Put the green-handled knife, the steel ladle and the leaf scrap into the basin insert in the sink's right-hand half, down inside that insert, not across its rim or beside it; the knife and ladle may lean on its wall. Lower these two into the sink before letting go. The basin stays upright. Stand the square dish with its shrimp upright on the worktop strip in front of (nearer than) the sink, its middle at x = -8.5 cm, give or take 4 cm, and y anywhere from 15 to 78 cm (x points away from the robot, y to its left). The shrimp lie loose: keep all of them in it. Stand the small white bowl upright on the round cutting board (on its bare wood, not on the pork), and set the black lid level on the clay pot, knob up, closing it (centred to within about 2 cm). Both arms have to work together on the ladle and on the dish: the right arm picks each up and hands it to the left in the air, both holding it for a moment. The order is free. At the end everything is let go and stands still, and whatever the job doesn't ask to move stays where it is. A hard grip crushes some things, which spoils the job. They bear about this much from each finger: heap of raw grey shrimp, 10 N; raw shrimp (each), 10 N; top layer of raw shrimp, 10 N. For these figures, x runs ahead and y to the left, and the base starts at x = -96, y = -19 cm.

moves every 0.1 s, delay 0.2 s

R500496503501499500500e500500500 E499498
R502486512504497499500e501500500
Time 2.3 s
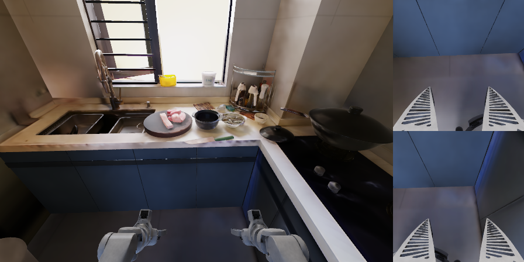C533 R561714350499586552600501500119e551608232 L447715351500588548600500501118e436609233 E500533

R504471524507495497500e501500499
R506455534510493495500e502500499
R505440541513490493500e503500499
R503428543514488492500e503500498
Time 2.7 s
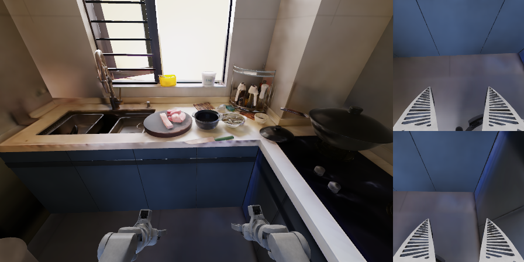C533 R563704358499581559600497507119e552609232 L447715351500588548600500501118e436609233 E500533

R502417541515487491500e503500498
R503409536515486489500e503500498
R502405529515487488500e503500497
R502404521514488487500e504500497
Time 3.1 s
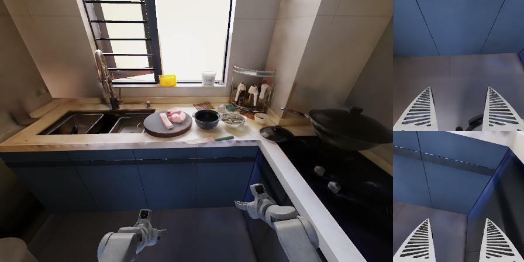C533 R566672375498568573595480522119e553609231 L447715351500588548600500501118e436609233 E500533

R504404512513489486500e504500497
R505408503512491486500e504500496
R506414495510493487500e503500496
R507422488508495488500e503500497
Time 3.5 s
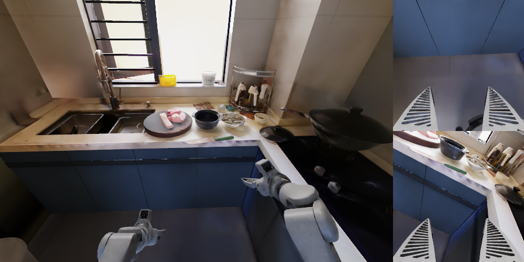C533 R570634380499554584585457529119e554609231 L447715351500588548600500501118e436609233 E500533

R507431485507496490500e503500497
R506442484506497491500e503500497
R508454484505499492500e502500497
R506468487503500495500e502500497
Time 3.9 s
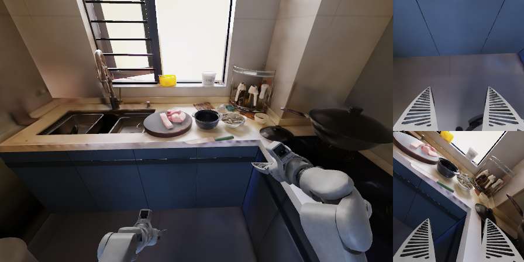C533 R574606375502545589576441528119e555609230 L447715351500588548600500501118e436609233 E500533

R501482492502499497500e501500498
R499492497e500500499
hold
hold
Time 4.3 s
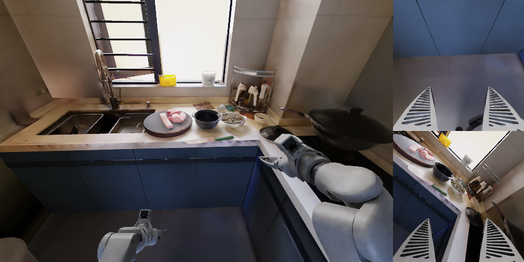C533 R576597372504542591573436526119e556609229 L447715351500588548600500501118e436609233 E500533

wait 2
L508490511502502499500e498500504
L532462539508508496500e494500513
L566422569515517491500e488499526
L596383581521526488500e482497537
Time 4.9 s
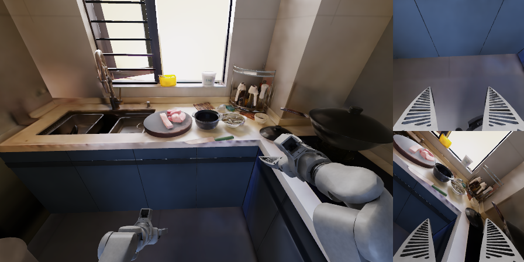C533 R575597372504542591572436526119e556609229 L453709356504586552600497496118e435608236 E500533

L562418550514517493500e487497526
L573406534515521493500e485495529
L616374514518534490500e480491540
L582403509515524493500e485492531
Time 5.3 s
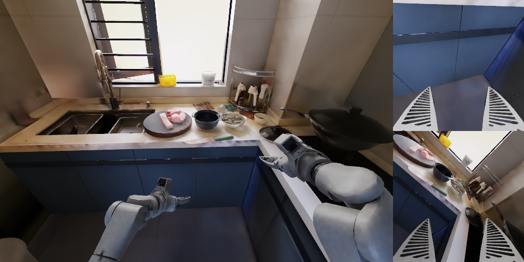C533 R576597372504542591572436526119e556609229 L486673378533570563593488465118e429607247 E500533

L575411483513525496500e484489531
L601400444514537496500e481485538
L568426458511526497500e487488528
L548446447508523499500e487487524
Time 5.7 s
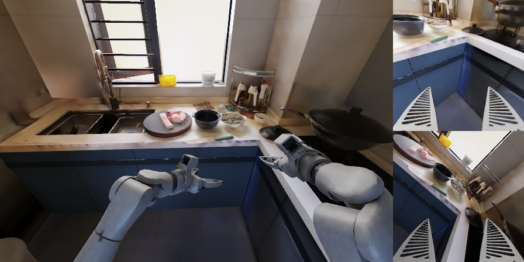C533 R576597372504542591572436526119e556609229 L529629368568552552565490424118e423603259 E500533

L554450419507529500500e486485527
L546455416507529501500e486484526
L520478449504517502500e491489518
L506492481502507502500e496495509
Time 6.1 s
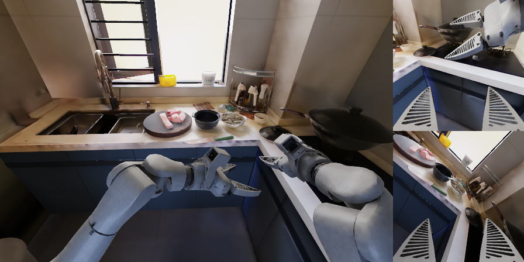C533 R576597372504542591572436526119e556609229 L549609340583547529534498406118e419599268 E500533

L501499496
hold
hold
hold
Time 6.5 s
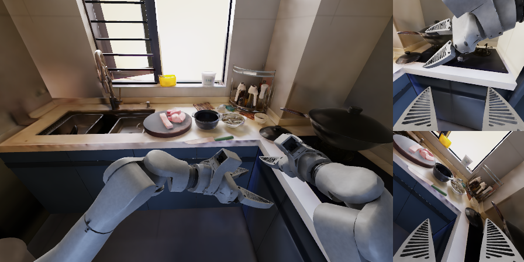C533 R576597372504542591572436526119e556609230 L551607335584548525528500404118e417597272 E500533

B505501500
B510502500
B515503499
B519504499
B521504499
B521505500
B521505500
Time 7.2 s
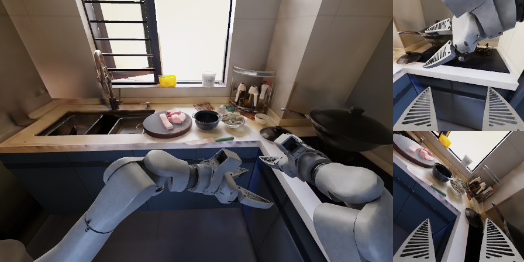C533 R576601372503542591572436527119e557612229 L552611335584548525528500404118e418600272 E500533

B521505499
B521505499
B522505500
B522505500
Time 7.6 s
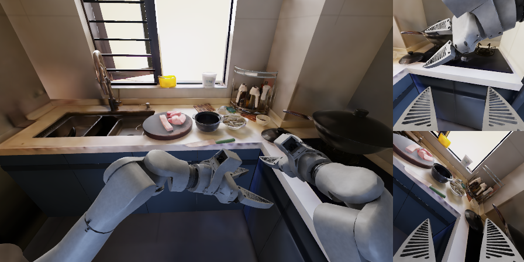C533 R576599370504542591572436526119e556611228 L552610334584548524528500404118e418599271 E500533

B522505499
B522506499
B521506499
B521506499
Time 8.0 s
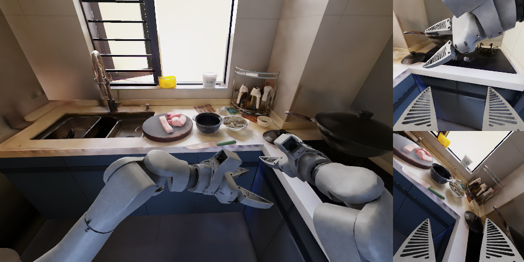C533 R575599371504542591572436526119e555610228 L551609335584548524528500404118e417598271 E500533

B521505499
B522505499
B522505499
B522505499
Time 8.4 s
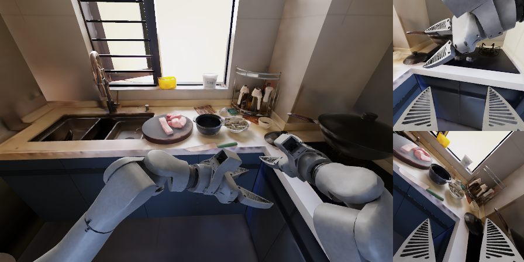C533 R576598371503542591572436527119e557610229 L552609335584548525529500404118e418598270 E500533

B522505499
B522505499
B521505499
B521506499
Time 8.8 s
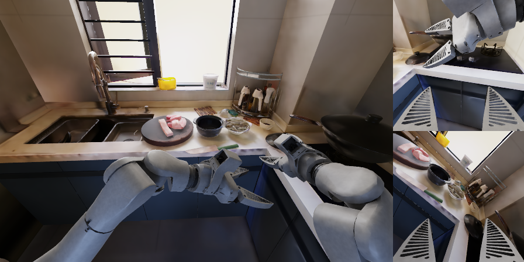C533 R576598370504542591572436526119e556610227 L551609334584548524528500404118e417598270 E500533

B521506499
B521506499
B522505499
B522505499
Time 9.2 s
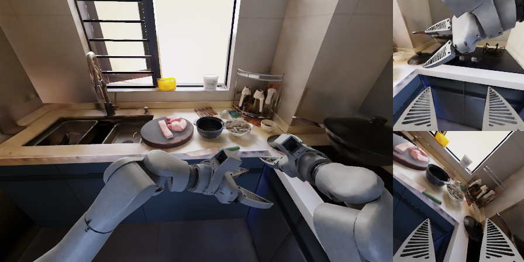C533 R576592370503542591572436527119e557604227 L551603333584548525528500404118e418592269 E500533

B522505499
B522505499
B522505499
B522506499
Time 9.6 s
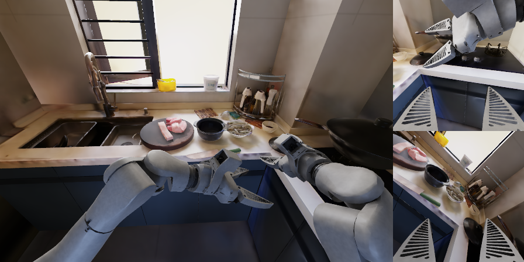C533 R577600370503542591572436527119e558612227 L552611334584548525529500404118e419600269 E500533

B521506499
B521506499
B521505499
B521505499
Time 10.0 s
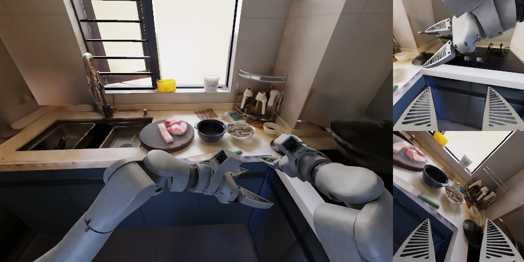C533 R572596371503542591572436527119e553608228 L548607335584548525529500404118e414596270 E500533

B522505499
B522505499
B522505499
B522505499
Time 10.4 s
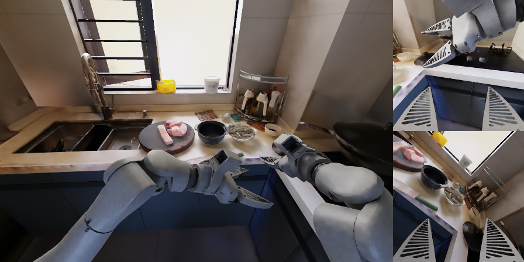C534 R575596375503542591572436527119e556608232 L551607338584548525528500404118e417596275 E500533

B522506499
B521506499
B521506499
B521505499
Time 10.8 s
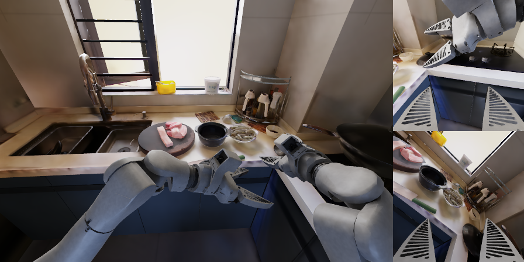C533 R574596373503542591572436527119e555608230 L549607336584548525528500404118e416596272 E500533

B521505499
B522505500
B522505499
B522505499
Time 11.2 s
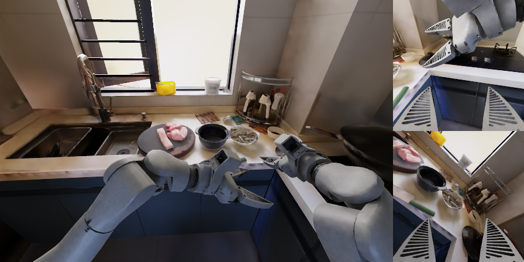C533 R575597370503542591572436527119e556609227 L551608333584548525528500404118e417597269 E500533

B522506499
B522506499
B521506499
B521505499
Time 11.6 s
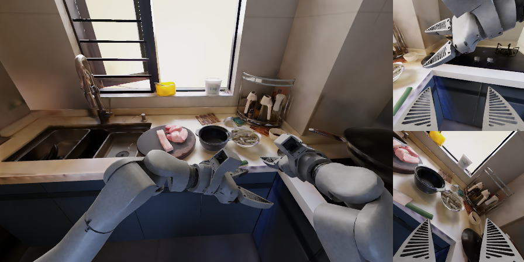C533 R576596373503542591572436527119e557608230 L552606336584548525528500404118e418595272 E500533

B521505499
B521505499
B522505499
B522505499
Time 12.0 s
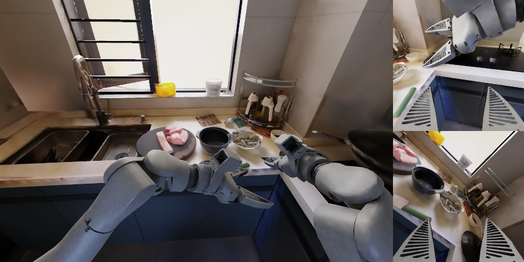C533 R570597374504542591573436526119e550609232 L546608338584548524527500404118e411597275 E500533

B522505499
B522506499
B522506499
B521506499
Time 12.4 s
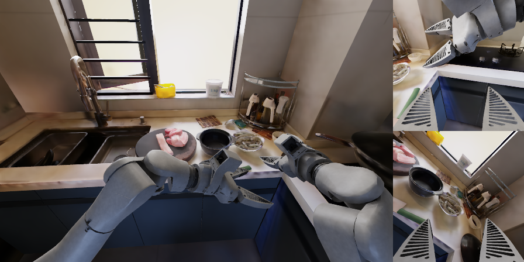C533 R577597373503542591572436527119e558609230 L553608336584548525529500404118e419597272 E500533

B521505499
B521505499
B521505500
B522505499
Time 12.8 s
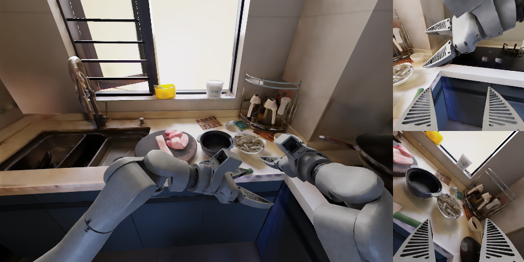C533 R577597371504542591572436526119e557608229 L552607335584548524528500404118e419596271 E500533

B522505499
B522506499
B522506499
B522506499
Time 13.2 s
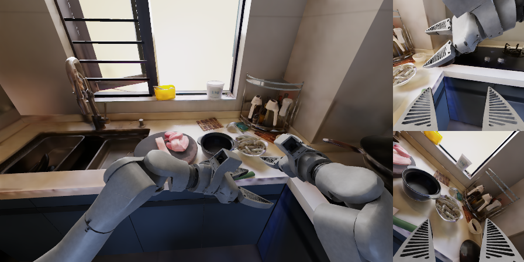C533 R579601368503542591572436527119e560613225 L554611331584548525528500404118e421600267 E500533

B521505499
B521505499
B521505499
B521505499
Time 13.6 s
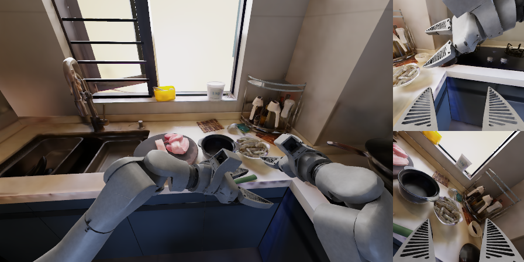C533 R578597370504542591573436526119e558609227 L553608333584548524527500404118e419597271 E500533

B522505500
B522506499
B522506499
B522506499
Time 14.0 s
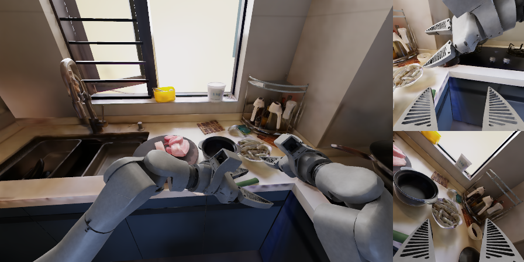C533 R577599372504542591573436526119e557610230 L552609336584548524527500404118e418598273 E500533

B522505499
B521505499
B521505499
B521505499
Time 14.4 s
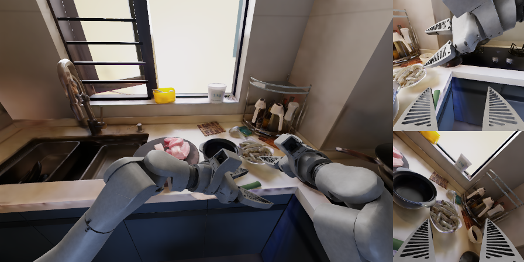C533 R575596372503542591572436527119e556607229 L551606335584548525528500404118e417595271 E500533

B521505499
B522505499
B522506499
B522506499
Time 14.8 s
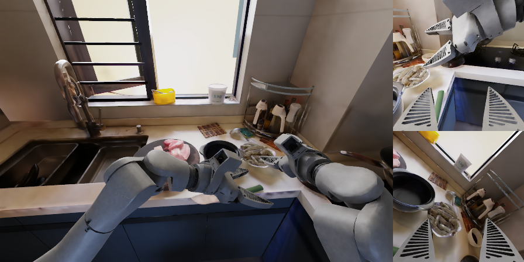C533 R574598369503542591572436527119e555610227 L550609333584548525528500404118e416598269 E500533

B522506499
B522506499
B522505500
B522505499
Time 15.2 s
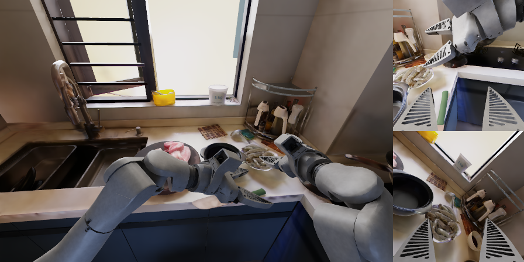C533 R576597372504542591573436526119e555609230 L551607336584548524527500404118e417596273 E500533

B521505499
B521505499
B521505499
B521505499
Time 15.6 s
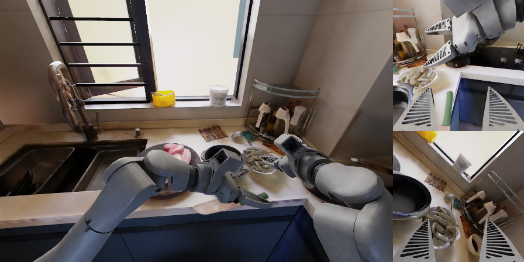C533 R575596372503542591572436527119e556608229 L551606335584548525528500404118e417595271 E500533

B522505499
B522506499
B522506499
B517505499
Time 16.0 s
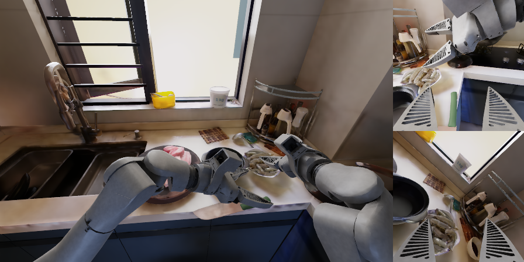C533 R576596371504542591572436526119e556608229 L552607335584548525528500404118e418596271 E500533

B512504500
B507503500
hold
hold
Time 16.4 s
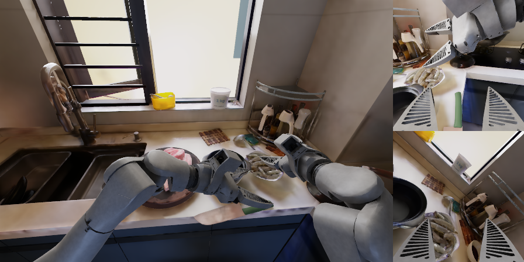C533 R577597369503542591572436527119e558609227 L552608333584548525528500404118e419597268 E500533

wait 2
R500501500500500500492 L501506501500500499492
R500501500500500500492 L502511501500499499492
R500500500500500500484 L502517501499499500484
R500500500500500500484 L502517501499500500484
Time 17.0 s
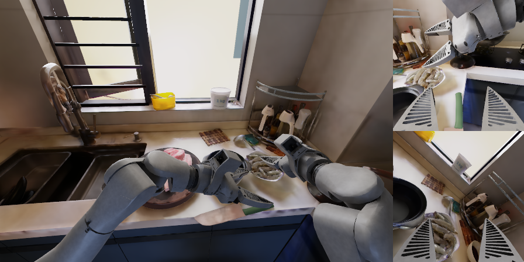C533 R577598369503542591572436527110e558609226 L553609333584547525529500404110e419597267 E500533

R500500500500500500484 L502517503500499500484
R500500500500500500484e510501501 L502517502500499500484
R500500500500500500484e511501501 L503517501500500500484
R499500500500500500484 L502513502500500500484
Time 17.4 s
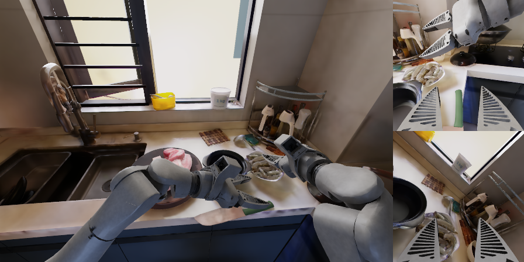C533 R577598369503542591572436527082e558609226 L554615333584547525529500404083e418598265 E500533

R498500501500500501484 L501513502500499500484
R499500501500500501484 L502515502500499500484
R499500500500500500484 L502517501499500500484
R499500500500500500484e511501501 L502517502500500500487
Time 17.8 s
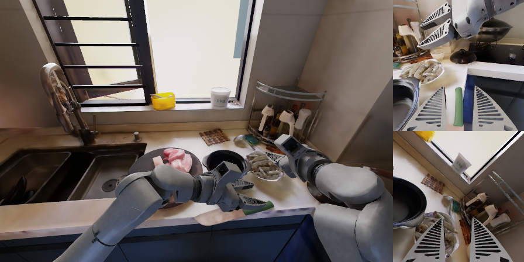C533 R577598369503542591573437527055e561609226 L555620333584547526529500404057e418599263 E500533

R500500500500500500484e511501501 L502517502500499500494
R501499501500500500484 L502517501
R501499501500500500486 L503517501
R501500500500500500493 L502513501
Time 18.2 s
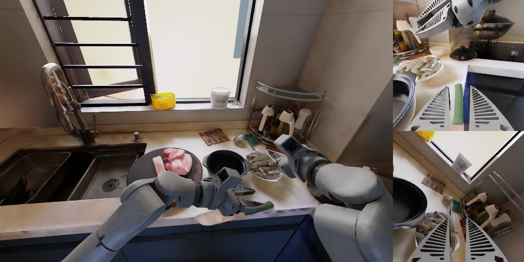C533 R577598369503542591572437527027e562609226 L556627334584547526530499405044e418599261 E500533

L502512502
L502514502
Re510500501 L503516502
Re511500501 L503517501
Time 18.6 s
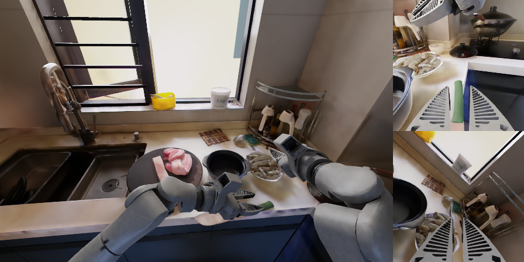C533 R576597369503542591572437527020e563609227 L557631334584547526530499405044e419600260 E500533

L502516501
L502514501
L502512502
L502510502
